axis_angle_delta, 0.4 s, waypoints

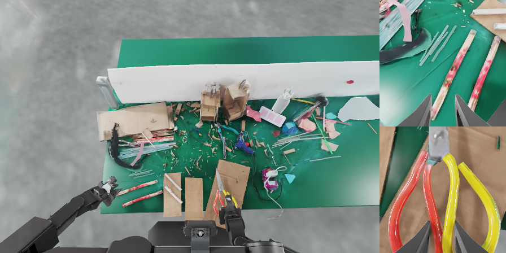R 214 -153 63, 54 7 -84, 13 -99 0, 26. L 300 369 125, 46 -46 -76, -71 -71 0, 25. Camera 60 31 1271, 45 -1 -90, -1 -100 0

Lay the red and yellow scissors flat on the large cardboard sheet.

right position: -1.6 0.1 -3.5; rotation: -0.40 0.79 0.46 1.0; gripper: 0.0
left position: 0.0 0.1 0.0; rotation: -0.32 0.74 -0.59 0.1; gripper: 2.6
